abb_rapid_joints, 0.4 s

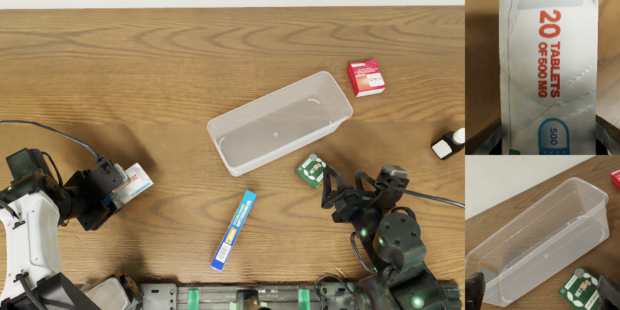R joints 22 14 14 -19 7 33, 230 -181 186, 91 24 -33, 5 -86 -50, 75. L joints 30 74 42 -53 27 82, 210 289 85, 29 -36 -89, -78 -63 0, 52. Camera 25 34 900, 32 0 -95, -1 -100 0
T_ROB_R: MoveAbsJ [22.4,13.6,14.3,-19.1,6.5,33.1], vmax, fine, tool0;
T_ROB_R: g_MoveTo 75.2;
T_ROB_L: MoveAbsJ [30.2,73.7,41.6,-53.1,27.4,81.7], vmax, fine, tool0;
T_ROB_L: g_MoveTo 51.8;

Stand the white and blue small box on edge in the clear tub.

T_ROB_R: MoveAbsJ [28.5,19.8,21.6,-23.4,9.4,45.2], vmax, fine, tool0;
T_ROB_R: g_MoveTo 69.3;
T_ROB_L: MoveAbsJ [19.0,68.7,42.1,-56.3,32.7,66.9], vmax, fine, tool0;
T_ROB_L: g_MoveTo 49.8;
